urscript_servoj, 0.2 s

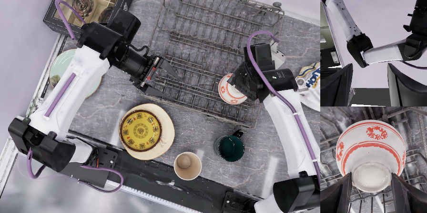R joints 27 116 100 -59 15 45, 388 -120 101, 34 -10 -94, -33 -94 -2, 51. L joints -9 95 88 -79 61 -83, 271 92 287, -11 -87 -47, 96 -22 18, 44. Camera 149 86 878, 11 4 -99, 32 -95 0
servoj([0.4730, 2.0268, 1.7470, -1.0268, 0.2586, 0.7860]) # right
rq_move(103) # right
servoj([-0.1613, 1.6640, 1.5415, -1.3744, 1.0699, -1.4446]) # left
rq_move(122) # left

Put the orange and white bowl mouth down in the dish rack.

servoj([0.4738, 2.0262, 1.7545, -1.0617, 0.2568, 0.7821]) # right
rq_move(226) # right
rq_move(123) # left
